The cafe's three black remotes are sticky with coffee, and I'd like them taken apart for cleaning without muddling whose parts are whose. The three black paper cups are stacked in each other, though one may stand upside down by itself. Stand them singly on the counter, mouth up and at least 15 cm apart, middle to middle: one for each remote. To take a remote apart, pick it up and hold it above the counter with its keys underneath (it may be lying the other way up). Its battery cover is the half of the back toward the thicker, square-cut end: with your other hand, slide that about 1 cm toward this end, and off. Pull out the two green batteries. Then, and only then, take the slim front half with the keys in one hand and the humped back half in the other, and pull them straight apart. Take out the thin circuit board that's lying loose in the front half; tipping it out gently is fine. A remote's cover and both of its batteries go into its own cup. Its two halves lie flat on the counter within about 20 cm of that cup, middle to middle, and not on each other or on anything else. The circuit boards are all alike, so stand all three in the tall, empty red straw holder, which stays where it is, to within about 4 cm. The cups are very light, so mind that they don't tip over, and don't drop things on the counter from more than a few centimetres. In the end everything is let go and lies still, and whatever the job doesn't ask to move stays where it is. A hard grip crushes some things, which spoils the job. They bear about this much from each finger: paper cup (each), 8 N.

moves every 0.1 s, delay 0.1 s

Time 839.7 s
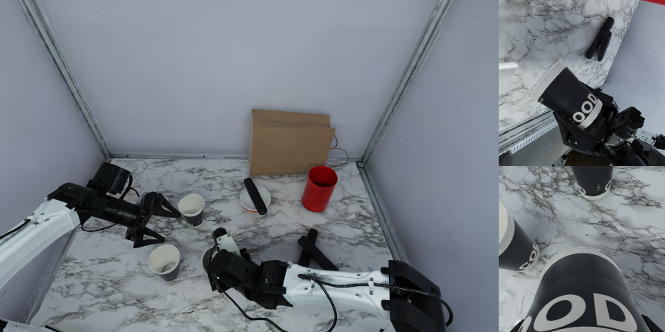C547 R486678332452560563586522545071 L458656342586552501547422541094

R480432529525537549500 L506478491485494482500
R482446526522534543500 L502481492492497488500
R484455522519531538500 L500486493495499491500
R485463516515524530500 L499489493497500493500
R485463510512517525500 L498491492498501494500
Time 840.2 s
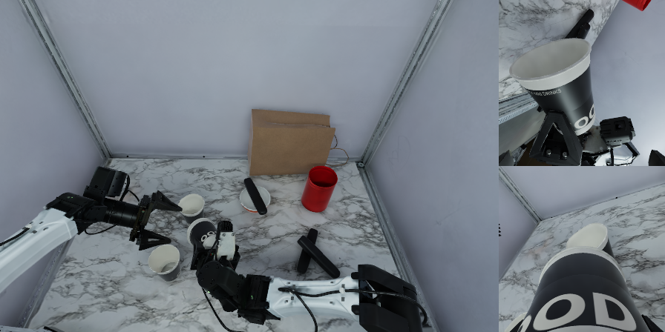C547 R478667342462522590584548523071 L461653342591542502534423554094

R490466504508511519500 L498491492499502495500
R494471501505507514500 L498491492499502495500
R496476498503505510500 L497493493499502496500
R496480497502503508500 L497496495499501497500
R496483496502503507500 L498499498
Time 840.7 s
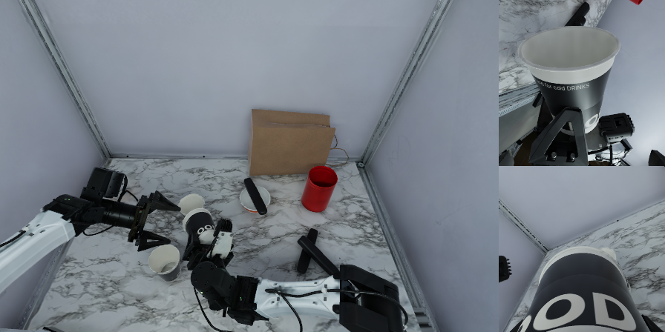C547 R477663343467515593581554521071 L460650340593538501531421553094

R495484496502502507500
R495486496502501506500
R497492498501501504500
R500498500
hold
